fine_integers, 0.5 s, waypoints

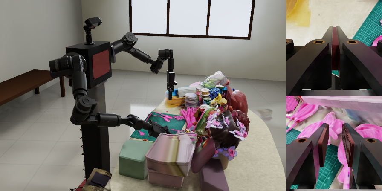R 598 -157 37, 57 61 -55, 50 -79 -36, 19. L 428 343 109, 1 0 -100, 50 -87 1, 0. Camera 939 -1677 888, -32 88 -34, 94 34 0
59760,-15660,3663,-23171,-4432,-10315,1922,42819,34313,10944,30302,8107,185,0

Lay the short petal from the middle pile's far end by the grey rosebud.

59991,-15474,3190,-23158,-4428,-10317,1896,42848,34320,10948,30298,8118,199,0
